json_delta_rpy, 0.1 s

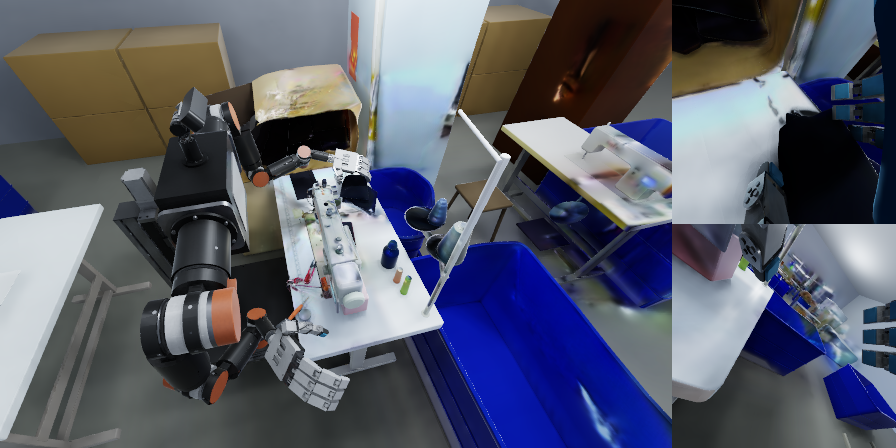R 274 -481 109, 79 0 -62, 1 100 1, 142, tips -102 -34 150, -164 -201 127, -135 -219 125, -105 -237 123. L 595 389 54, 6 50 -86, 98 12 13, 104, tips -102 43 145, -144 185 138, -98 175 142, -67 186 140. Camera 230 -777 1038, 16 65 -74, 97 -24 0

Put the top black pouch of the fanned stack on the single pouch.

{"left": {"position": {"x": 0.1, "y": 0.9, "z": 4.5}, "rotation": {"roll": 0.1, "pitch": -0.3, "yaw": -0.2}, "grip": 0.70}}
